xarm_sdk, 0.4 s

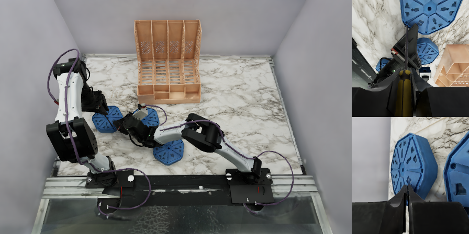R 263 297 44, 72 61 -33, 5 -52 -85, 0. L 244 320 186, -2 -6 -100, 100 -2 -2, 17. Camera -217 57 967, 48 -4 -88, -3 -100 3
right.set_servo_cartesian([263.2, 297.3, 44.0, -110.9, -23.8, -40.9])
right.set_gripper_position(0)
left.set_servo_cartesian([244.0, 319.8, 185.6, -178.9, 3.2, 88.7])
left.set_gripper_position(166)

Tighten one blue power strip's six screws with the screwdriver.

right.set_servo_cartesian([262.3, 295.3, 38.2, -112.6, -24.7, -40.1])
left.set_servo_cartesian([246.6, 322.6, 176.7, -177.0, 3.7, 89.0])
left.set_gripper_position(4)
